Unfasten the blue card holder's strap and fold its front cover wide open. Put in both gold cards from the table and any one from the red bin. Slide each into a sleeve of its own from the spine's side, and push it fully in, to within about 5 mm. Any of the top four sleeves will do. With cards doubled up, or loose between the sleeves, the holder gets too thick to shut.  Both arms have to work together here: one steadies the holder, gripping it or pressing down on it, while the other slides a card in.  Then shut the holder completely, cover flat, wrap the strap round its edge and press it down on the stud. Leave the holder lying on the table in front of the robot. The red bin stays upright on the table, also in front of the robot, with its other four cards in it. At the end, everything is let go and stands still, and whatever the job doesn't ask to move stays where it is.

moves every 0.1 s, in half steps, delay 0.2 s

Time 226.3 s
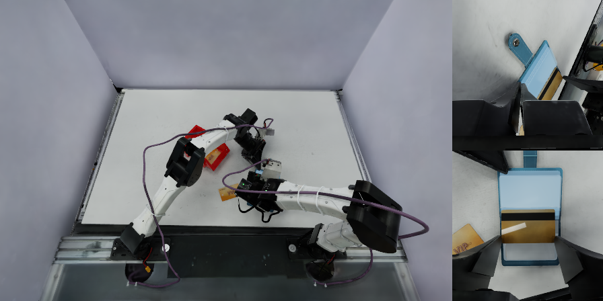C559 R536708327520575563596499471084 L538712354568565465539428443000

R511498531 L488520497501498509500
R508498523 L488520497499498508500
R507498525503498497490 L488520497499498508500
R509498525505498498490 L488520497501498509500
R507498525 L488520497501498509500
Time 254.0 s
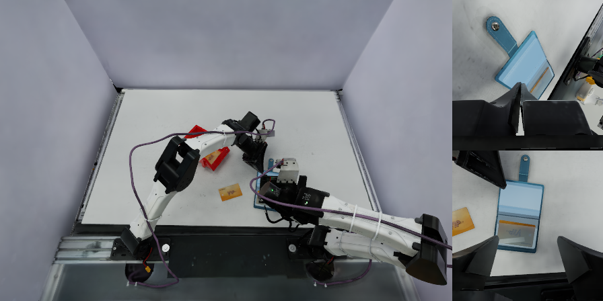C559 R543692322504567574600496499094 L540707350568569476551431449000

R404502500506476507500 L493482495497506497500
R402502499504474506500 L498478495498506495500
R399502498505472504500 L501478498501506494500
R399502496503470503500 L503478499501506494500
R398508493501468503500 L502480501501504494500
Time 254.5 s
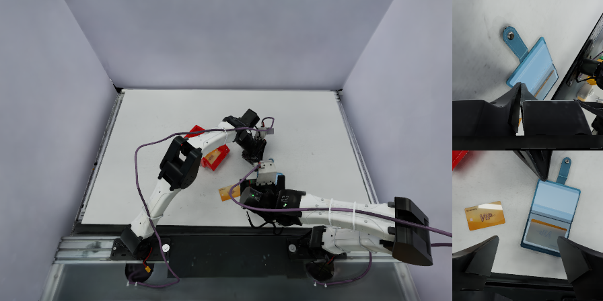C559 R526693322492566575599498513094 L539708352567570474552431449000

R403512493500466504500 L502486501
R414512493500468504500 L498494499
R432522497500476504500
R449524502500484504500
R461528505500490504500
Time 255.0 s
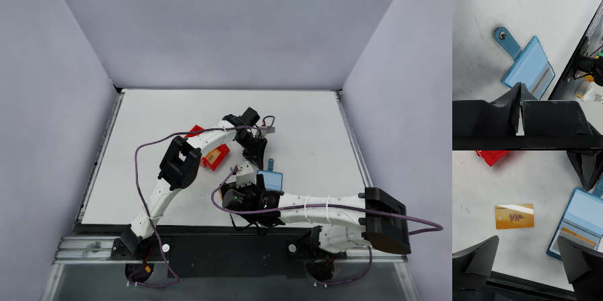C559 R511697322481565573596497528094 L539706351568568473549430448000

R473520502498492504500
R481518503498494504500
R488518502498494504500
R492524503
R497528503
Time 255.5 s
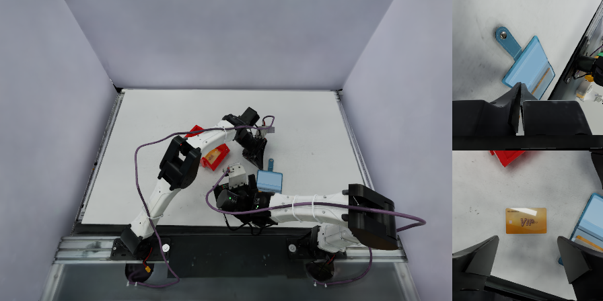C559 R506700323477564573595499530094 L539706352568568473549430448000

R503534503
R508536501497496497500
R509536499497496497500
R510528498497496497500
R508522497497496497500
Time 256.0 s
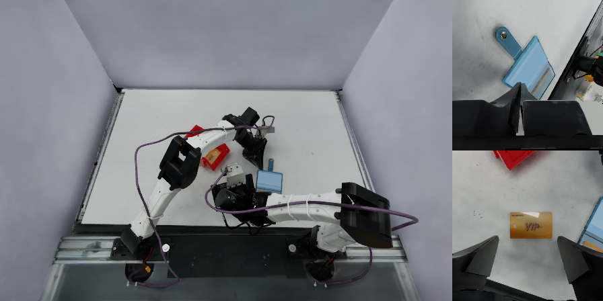C559 R504702325476564573595500531094 L539706352568568473549430448000

R511520496497496497500
R511520494496496494500
R513520495496498494500
R513520495496498494500
R513518495496498494500
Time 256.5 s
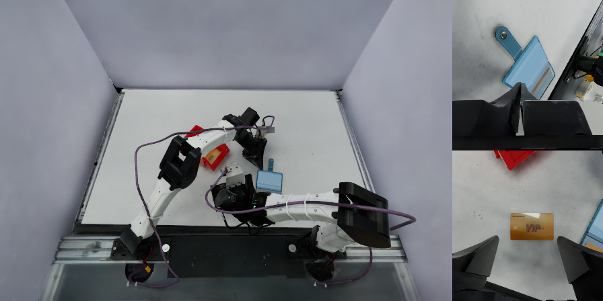C559 R504703325475563573595501532094 L539706351568568473549430449000

R511514496
R503506497
hold
hold
hold
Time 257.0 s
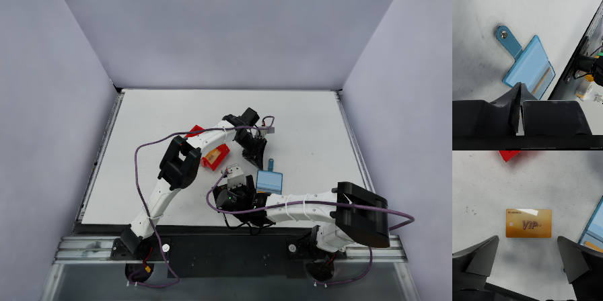C559 R505705324476565572595499533094 L539706351568568472550430449000

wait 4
R500506500
R501514503
R501520503
R500520504
R498514504
R496510505
R496512505
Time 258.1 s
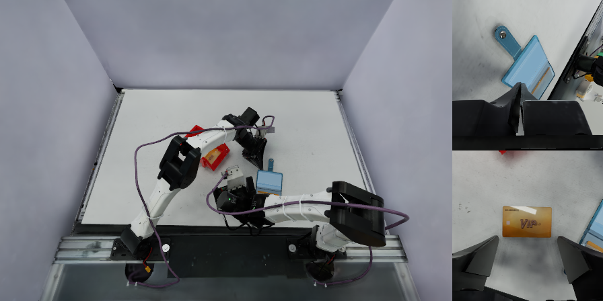C559 R506709324477566571595497532094 L539705351568568473549430449000

R498510506
R498506506
R496500505
R494498504
R497498503
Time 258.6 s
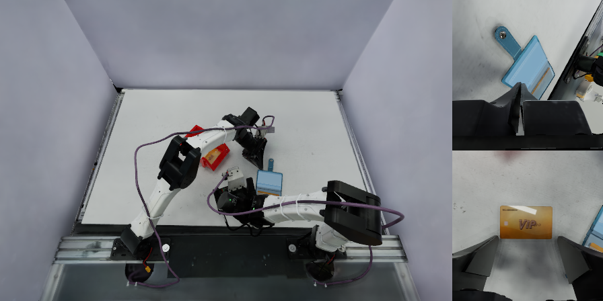C559 R506711325477566572595498532094 L539705351568568473549430448000

hold
hold
hold
hold
hold
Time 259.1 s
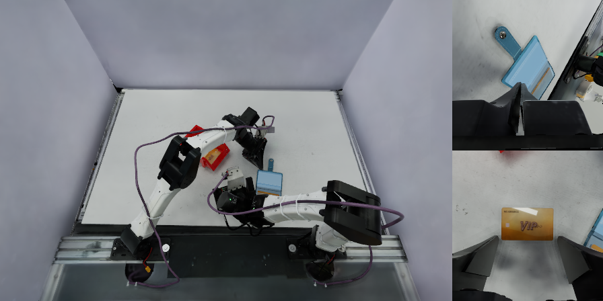C559 R506711325476565572595498532094 L539705351568568473549430448000

R500504500
R499510502
R499514502
R499516502
R497512501
R500508500
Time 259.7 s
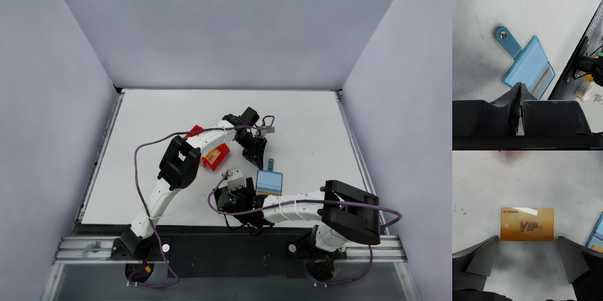C559 R505712325476565572595499532094 L539705351568568473549430448000

R503508499
R505508498
R505508498
R505508498
R505508498
R505508498
R506508496499500497479
R507508494499500497479
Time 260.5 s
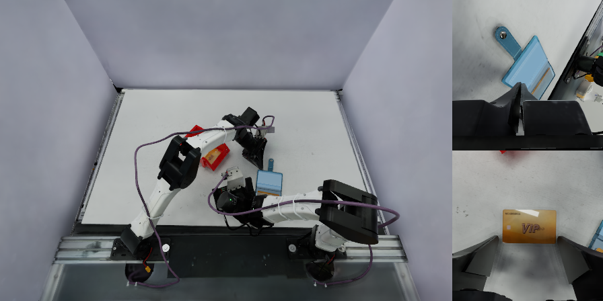C559 R505712326475564572595500533094 L539705351568568473549430448000

R507508494499500497484
R507508494497500497489
R507508494497500497489
R507508494497500497489
R507508494
R507506494
R507506494
R507506494
R507490494
R507474494
R507458494
R504440495
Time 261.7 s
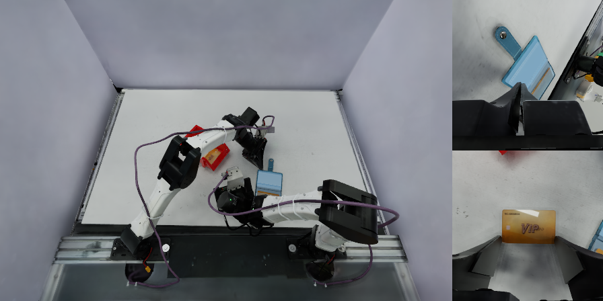C559 R505712326475564573595500532084 L539705351568568473549430448000

R498428499
R489416504501500507490
R499410506503508512490
R515412506503516512490
R544424504499528513490
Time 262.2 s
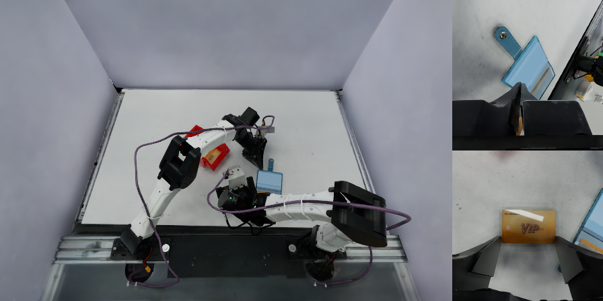C559 R509707324480568570594494533084 L539705351568568473549430448000

R565434506499536513490
R564444508500536511490
R573450507501540509490
R582458507499542506490
R579462508502540505490
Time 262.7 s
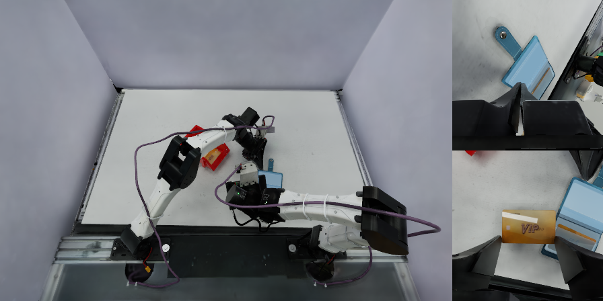C559 R519700322489572569598498518084 L539705352568568473549430448000

R584462508502542505490
R581466504503540503490
R581472504502538501490
R559474506504528502490
R545486506506522502490
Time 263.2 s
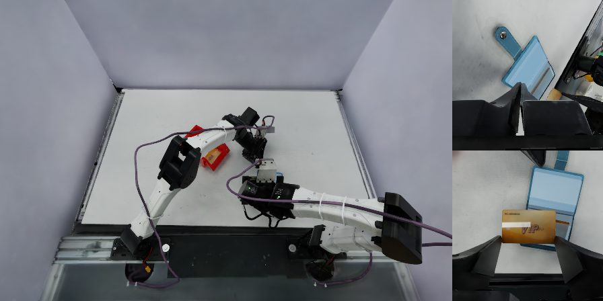C559 R533698322504575566600499496084 L539705352568568473549430448000

R536494507506516502490
R532498507506514502490
R519498511507510505490
R506496511508506506490
R499496513509504508490
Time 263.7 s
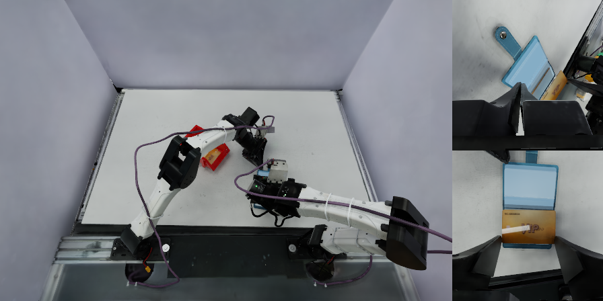C559 R541700321512577563599496487084 L539705352568568473549430448000

R491496516509504510490
R488496517511504511490
R488496517509504510490
R487492516509502508490
R487488516509502508490
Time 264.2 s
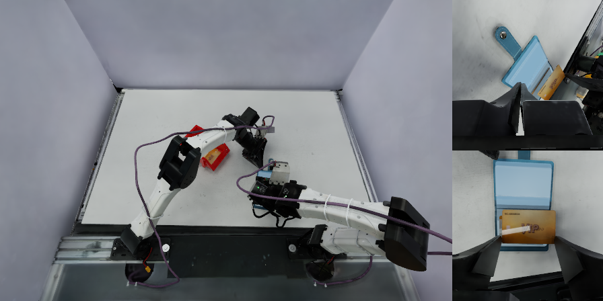C559 R543704321513577562599496486084 L539705352568568473549430448000

R487484514509502508490
R490484513508502508490
R490484513508502508490
R490484513508502508490
R490484513508502508490
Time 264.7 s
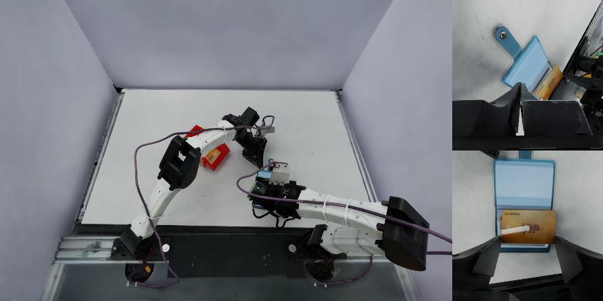C559 R542704321512577563599496485084 L539705352568568473549430448000

R492484509507502505490
R494486508505502504490
R495488507
R497490507
R497490507
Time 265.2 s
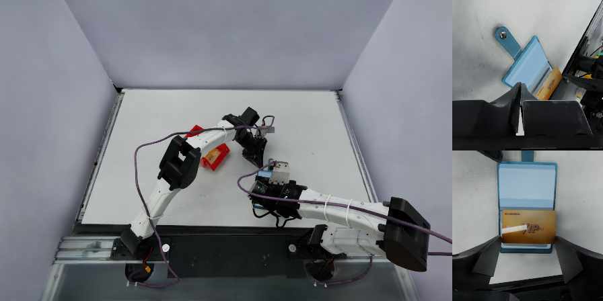C559 R542703322511576564599499485084 L539705352568568473549430448000

R498490506
R498492506
R499496502
hold
hold
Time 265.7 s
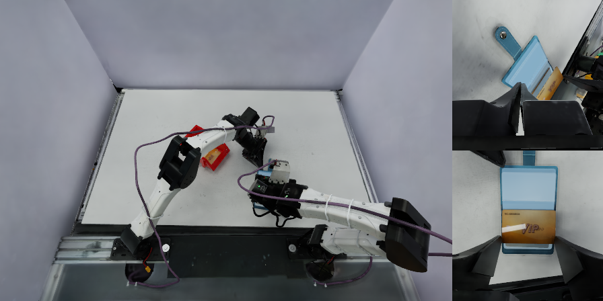C559 R541702323510576565599500484084 L539705352568568473549430448000

hold
R501508503501498498490 L499514502
R502512505 L499526502
R502512505 L497526501
R503520508502498496490 L497530501
R506526507501498494490 L499532502
R507528503501496492490 L500526504
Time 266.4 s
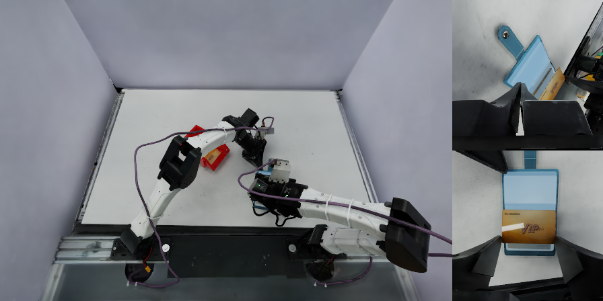C559 R540702324509575566599503483084 L539708351568568473549430449000

R510532502499496491490 L500528504
R513532501498496490490 L500530504
R510532502498496490490 L497534501
R512530498498496490490 L496536500
R512526497498496490490 L496538500
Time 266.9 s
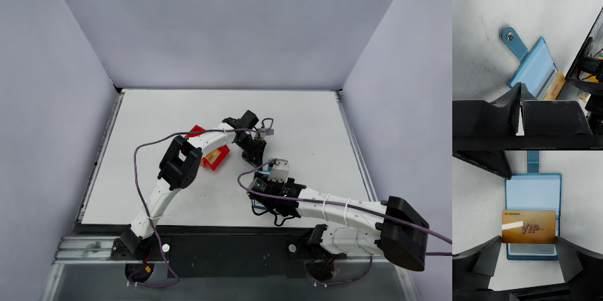C559 R540703326510573567598503483084 L539710351569568474549430448000

R513522495497496492490 L497538501
R511522494497496492490 L497538501
R512522492497496492490 L495536502
R514522493495496491490 L493536501
R512520492495496491490 L493538501
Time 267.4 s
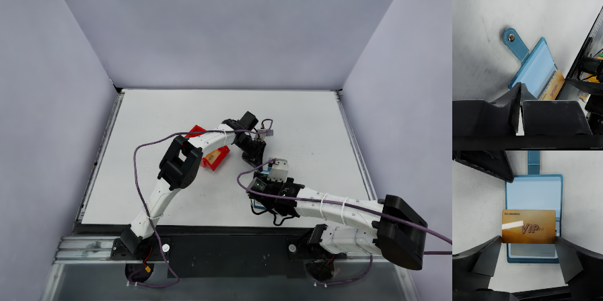C559 R540704326510573568598503483084 L539710351570566473548429448000

R506512496498496495490 L493538501
R501506498 L493536501
L493536501
L493536501
L493534501499500506500
